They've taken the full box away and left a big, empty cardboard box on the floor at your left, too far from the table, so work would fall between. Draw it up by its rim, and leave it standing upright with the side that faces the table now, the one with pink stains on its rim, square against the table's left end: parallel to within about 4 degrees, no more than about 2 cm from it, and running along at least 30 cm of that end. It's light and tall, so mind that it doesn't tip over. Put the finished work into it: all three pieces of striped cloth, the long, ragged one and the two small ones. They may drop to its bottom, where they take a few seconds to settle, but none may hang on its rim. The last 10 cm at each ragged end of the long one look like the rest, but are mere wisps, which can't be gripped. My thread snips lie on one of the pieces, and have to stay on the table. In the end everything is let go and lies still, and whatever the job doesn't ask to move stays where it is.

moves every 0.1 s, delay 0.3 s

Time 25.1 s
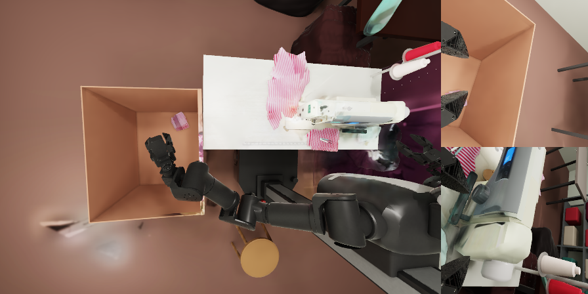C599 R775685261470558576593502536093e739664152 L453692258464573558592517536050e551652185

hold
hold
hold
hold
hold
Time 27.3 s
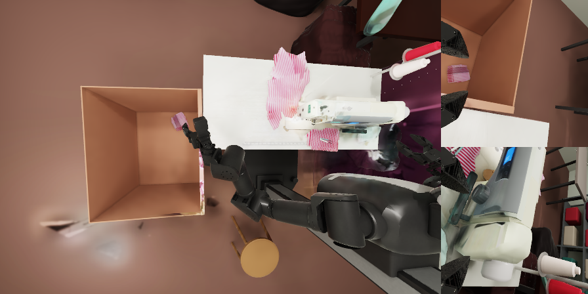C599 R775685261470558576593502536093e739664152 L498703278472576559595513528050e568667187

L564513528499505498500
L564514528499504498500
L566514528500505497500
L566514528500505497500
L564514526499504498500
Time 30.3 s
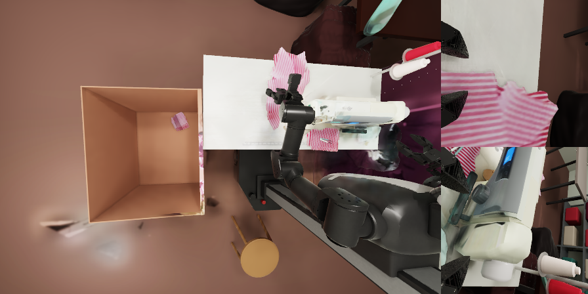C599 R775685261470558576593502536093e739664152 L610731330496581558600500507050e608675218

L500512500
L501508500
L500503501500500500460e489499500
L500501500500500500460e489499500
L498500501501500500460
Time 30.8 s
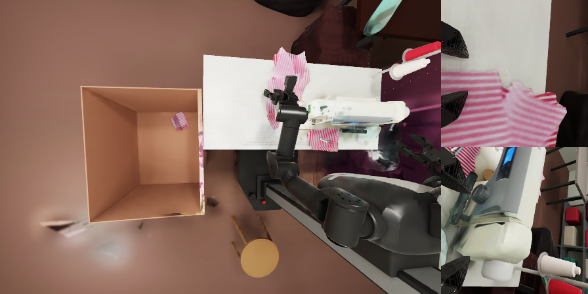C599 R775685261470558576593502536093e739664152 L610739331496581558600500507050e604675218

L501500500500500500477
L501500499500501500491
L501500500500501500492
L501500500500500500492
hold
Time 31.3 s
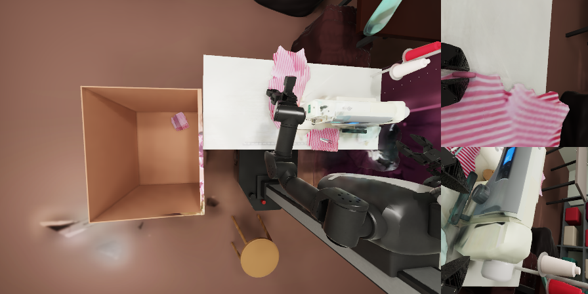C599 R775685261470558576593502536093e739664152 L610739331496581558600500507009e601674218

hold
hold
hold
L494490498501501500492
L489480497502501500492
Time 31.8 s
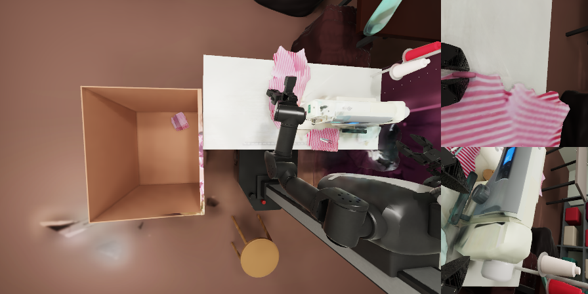C599 R775685261470558576593502536093e739664152 L610739331496581558600500507009e601674217

L476460495504502500492
L469446492506503499492e466498489
L462438493507503500492e462495490
L459440491506503502492
L462438493507502501492
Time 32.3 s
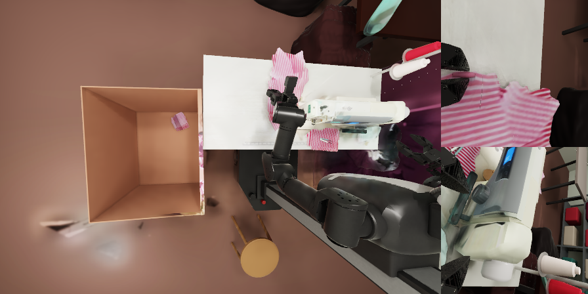C599 R775685261470558576593502536093e739664152 L604725327500579562600498503009e595674215

L464438493507502500492
L464438492507503500492e450480498
L457438492507502502492
L454444490506501502492
L456449488505501502492e453470488
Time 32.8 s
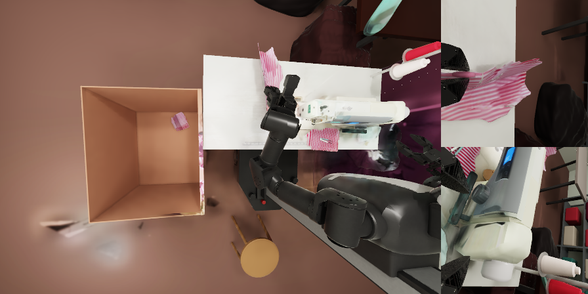C599 R775685261470558576593502536093e739664152 L589695322506572569600497495009e577669211

L452458484504499503492e457471481
L449464481504498503492
L448473477502497502492
L445479474502496503492e474477464
L441487470501495503492e478478455
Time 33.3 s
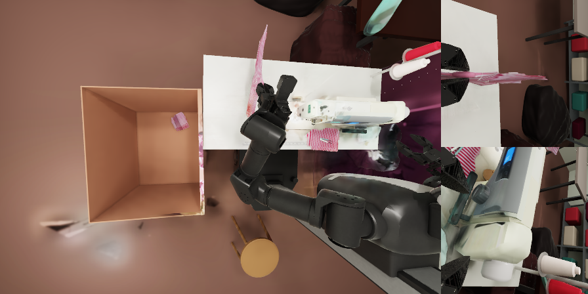C599 R775685261470558576593502536093e739664152 L567671313505566575600500493009e555656203

L438494467500493504492
L438496466500492504492
L440496466500493503492e491477453
L440497466499493503492e491472452
L437499464498493504492
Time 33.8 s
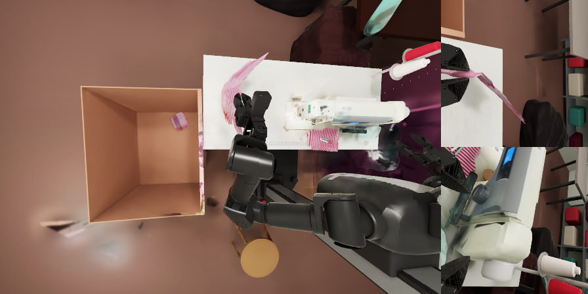C599 R775685261470558576593502536093e739664152 L538665297495565575600504503009e547646184

L438499464499493503492
L439500465499493503492
L439500465499493503492
L440500465499493503492
L441506468498492502492
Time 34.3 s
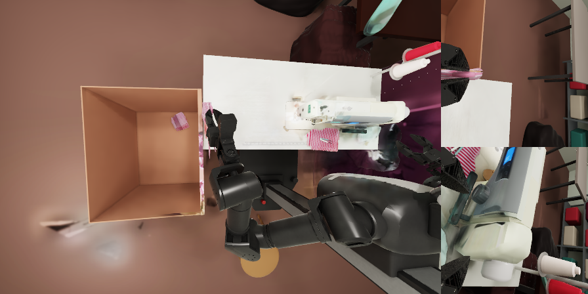C599 R775685261470558576593502536093e739664152 L508664280483565574599509514009e546637165

L444511471498493501492
L448520478497493501492
L451528483496493501492
L458537490495495500492
L459543491495494500492
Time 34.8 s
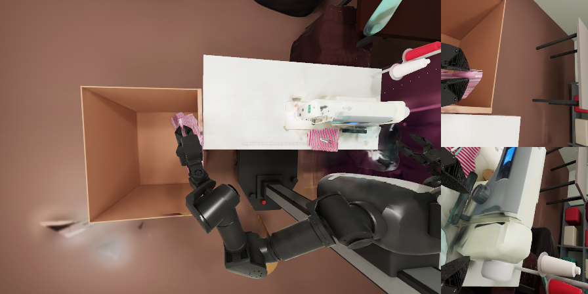C599 R775685261470558576593502536093e739664152 L478667263471566569595514526009e546631159

L462544494495494499492
L463542494495495499492
L474529497497497500540
L484520497498497500540
L493509500499499500535
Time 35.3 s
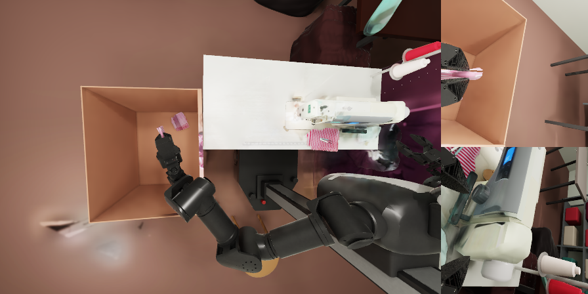C599 R775685261470558576593502536093e739664152 L457687258465571561592517534009e543629165

L498502501499500500517
L500499502500500500506
hold
hold
hold
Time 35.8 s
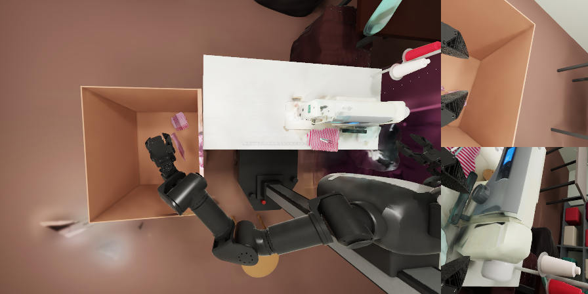C599 R775685261470558576593502536093e739664152 L453692258463573558592517536050e541629169

hold
hold
hold
hold
L511502501499502499500
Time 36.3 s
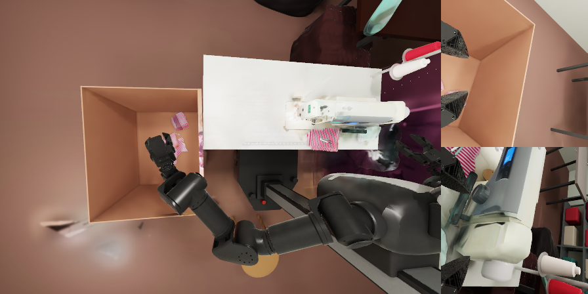C599 R775685261470558576593502536093e739664152 L453692258463572558592517536050e541629169

L523504503498503499500
L543507507496505498500
Re508491489 L558509509495507497500
Re510488487 L565509511494508496500
R500502497 L566510510494508496500
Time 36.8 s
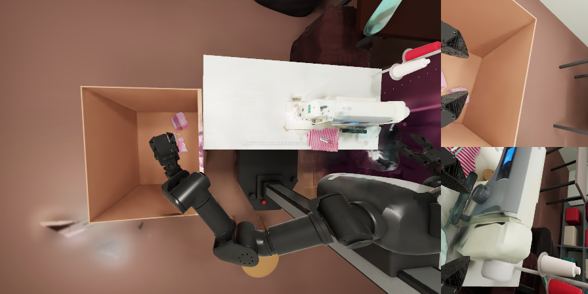C599 R775685261470558576593502536093e740664152 L463694259467575557593516533050e542630167

L567510512494509497500
L567511511494509497500e506514502
Re509488489 L567510512495509496500e505516506
Re511486487 L567510512495508496500
R500502498 L567510512495508496500
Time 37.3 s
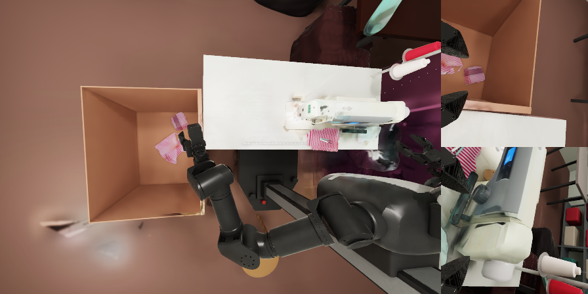C599 R775685261470558576593502536093e742662149 L496700265480584551598512518050e545634166

L567509513495508496500
L566509512495508496500
Re509488490 L567509512495508496500e503515525
Re510487489 L567510509496508496500e504513523
R500502498 L563510505496508498500
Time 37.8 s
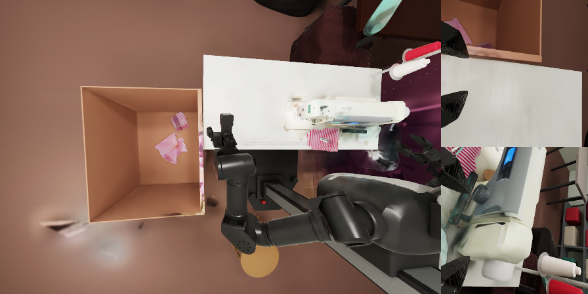C599 R775685261470558576593502536093e744659147 L529706271493590543600506504050e547642173

L565511500497507498500
L566512497497506497500e504507510
R491504499499497498495e508485488 L566512491498506498500e498498503
R482509497497494496495e510481485 L563513486498506500500
R464519493494487493484 L566514481498506499500
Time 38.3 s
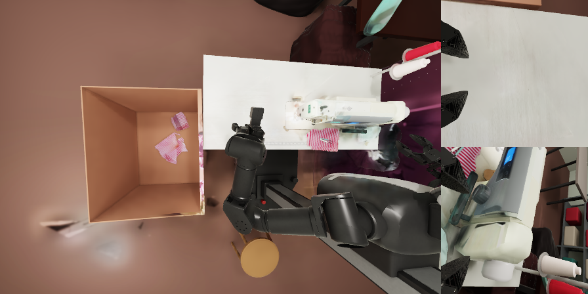C599 R775685261470558576593502536093e747655144 L564711274503592538600500492050e549649182

R451524492492482490486 L567512481499506499500e500501503
R444527491491480489477 L568511480500505499500e503505506
R443527491491480489483 L566512478499506500500
R442528490491480489477e532477500 L569512479499506499500
R441528489491480489484e538480510 L570510481500506498500
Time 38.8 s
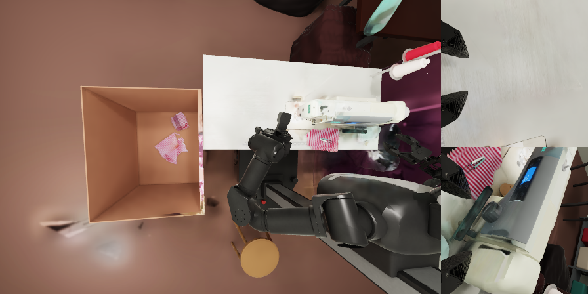C599 R758694258464570561582493557074e753647140 L595716268505593537599501484050e552653185

R443529490492480491482 L571510481500505498500
R444528493493481492488 L570510481500505498500e534527511
R449530497495483493490 L570510484501505497500e536525510
R450530501496483495494 L565510486501504498500
R457534502496484496500 L565509488502502498500
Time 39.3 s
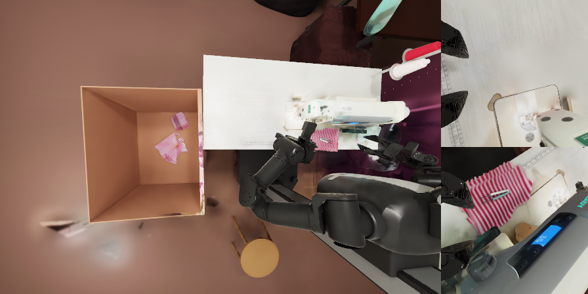C599 R732709253464585538557488581046e769641149 L629722260508593536597501476050e566665189

R460534505498485496500 L564508492503501498500
R468533504498491497500 L561508492503501497500
R473530504499495499500 L557507493503501498500
R483523502 L542505493
R488516500 L528503495500501498500
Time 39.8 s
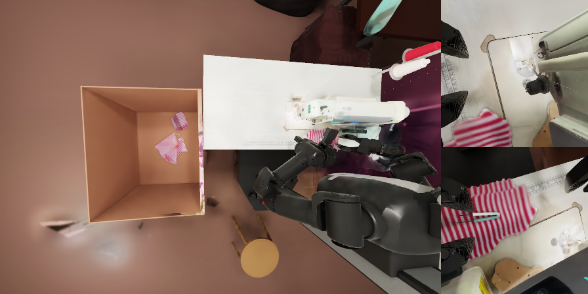C599 R712726254464590525534488593040e779647171 L660727257511590542596501474050e585675192

R495508500 L511502500
R497503499 L505500499
R499501500 Le504501496
hold
hold
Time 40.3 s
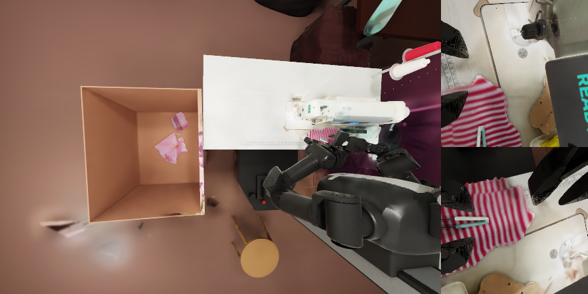C599 R707733255464590524532488594040e776653176 L672729256513590542596500472050e595678192

hold
R499501498
R499500498
hold
hold
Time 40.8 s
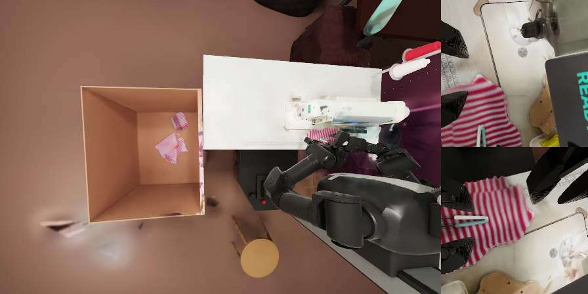C599 R707733255464590524532488594040e776653176 L672729256513590542596500472050e596678191

hold
R500502499
R500503499
R500504499500499500500
R500504500
R501504500
R501504500
R500504500
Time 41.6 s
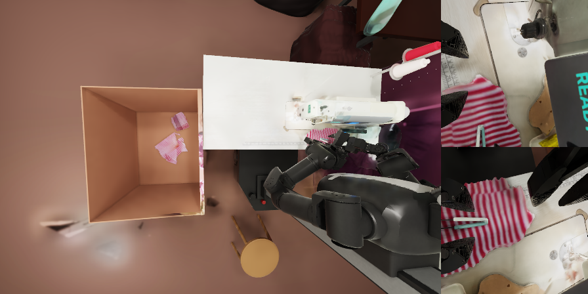C599 R706734255463590524531488594040e776653176 L672729256513590543596499472050e596678191

R500504499500499500500
R500504499
R501504499
R501504499
R500504500
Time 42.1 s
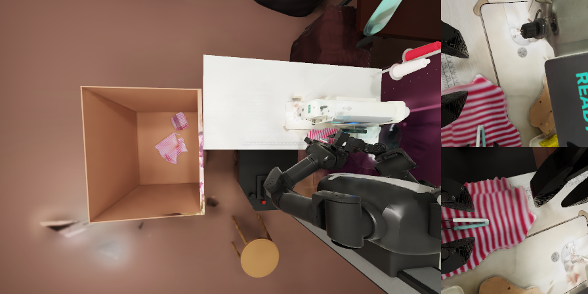C599 R706735255463590524531488594040e776653176 L672729256513590543596499472050e596678191

R500504500
R500503501
R501503502
R500503502
R500504502
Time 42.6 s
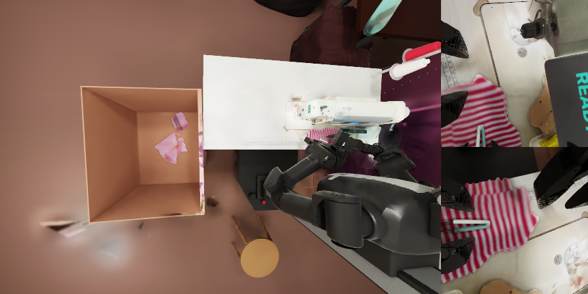C599 R706737254463590523530488595040e776653176 L672729256513590543596499472050e596678191

R500502502
R501502501
R500503502
R501504501
R501503501
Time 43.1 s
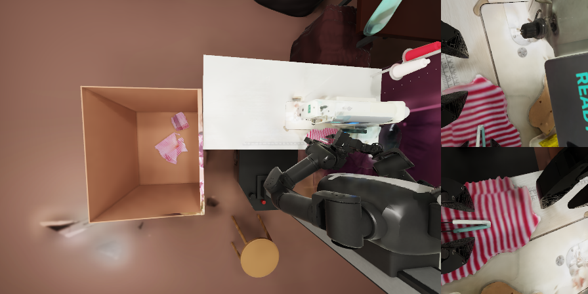C599 R706739254463590523530488595040e776654176 L672729256513590543596499472050e596678191

R500500500
hold
hold
hold
R500498500
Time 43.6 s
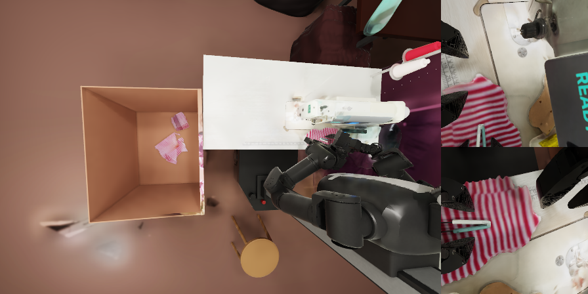C599 R706739254463590523530488595040e775654176 L672729256513590543596499472050e596678191

R500495500
R500496501500499501460
R501498502501499500460
R503500501500500499471
R501500500500500500488
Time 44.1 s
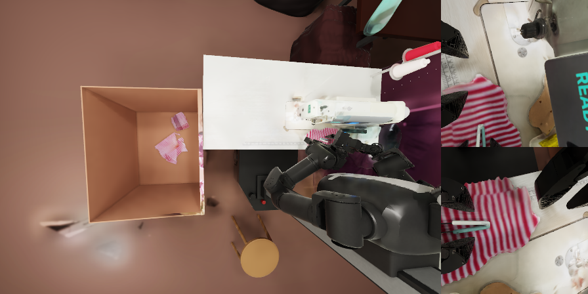C599 R705738254462590523530488595029e775654176 L672729256513590543596499472050e596678191

R501500500500500500488
R501501500500500500488
hold
hold
hold
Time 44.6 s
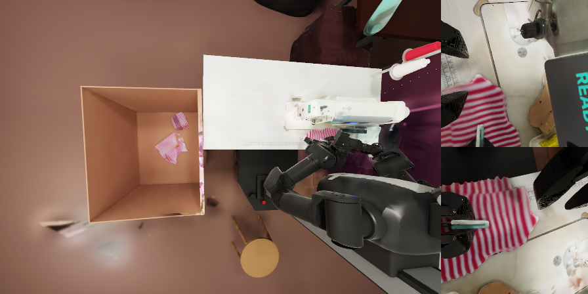C599 R706738254462590523530488595013e776653176 L672729256513590543596499472050e597678191

hold
R502495501 L508507502
R502490501 L517514504
R505482501 L514521502
R508478500 L507524500
R511483501 L501520499
R510488500 L499514499
R505493500 L499507500500500501460
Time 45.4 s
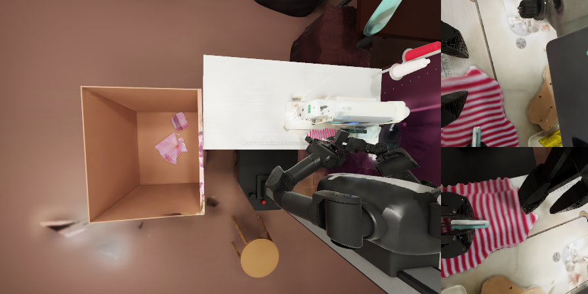C599 R709733255463590523530488595013e778651175 L677736257513589543596499473050e599678193

R500497500 L498503500500500501460
R497498499 L499501500500500500460
R497498499 L499501500500500500478
R497498500 L499501500500500501492
R497498500 L499501500500500501492
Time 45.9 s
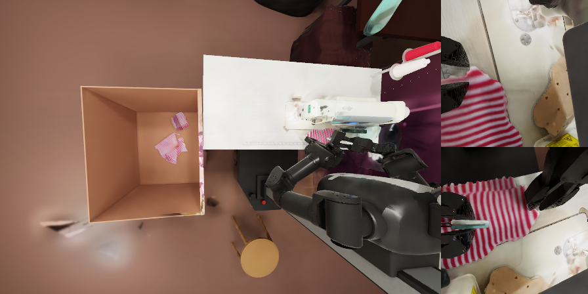C599 R712730255463590523530488595013e780648174 L677739257513590543596499473009e599678193

R497499500 L500501500500500500492
R498499500
hold
hold
hold
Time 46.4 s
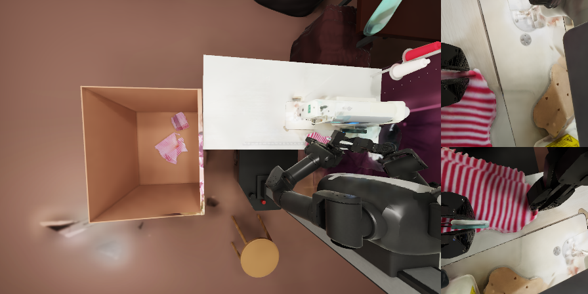C599 R712730255463590523530488595013e780648174 L677739257513590543596499473009e598678193

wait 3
L490498500
L481495501
L465491503
L452487505
L445486507
L445485507e462486485
L445480509503498500492e463483482
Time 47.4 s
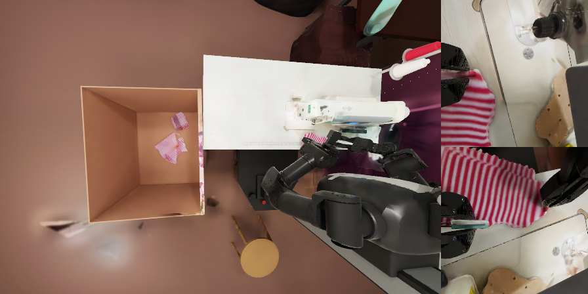C599 R712730255463590523530488595013e780648174 L664736257513590542596499472009e588676190

L445474511505496499492
L445467514507496499492
L445463517509496499492
R498503500 L446460519510496499492
R495505500 L445460517509496499492e459455479
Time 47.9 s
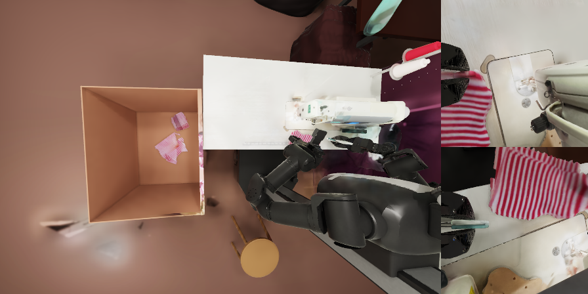C599 R712730255463590523530488595013e780648174 L637725261512587548597499476009e567665183

R491510500 L445460517509496499492e465451475
R488513501 L444460518510496499492
R489514500 L444460517510496500492
R492514500 L443461516509495500492
R497512500 L441464514508494500492
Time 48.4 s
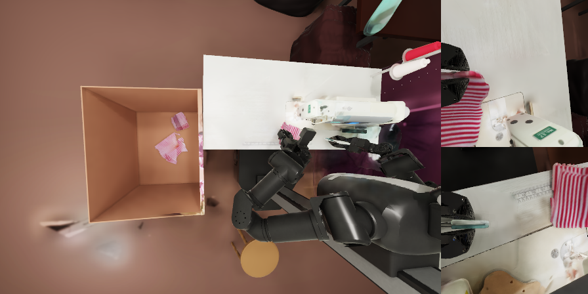C599 R708733255462590523530488595013e778651175 L610705269512577563598499482009e549644171

R499510500 L437467513508494501492
R501507501 L436472508506494502492
R501505500 L433477505504493502492
R501503501500500500514 L431483501503492502492
R501502500500500500507 L430487498502492503492
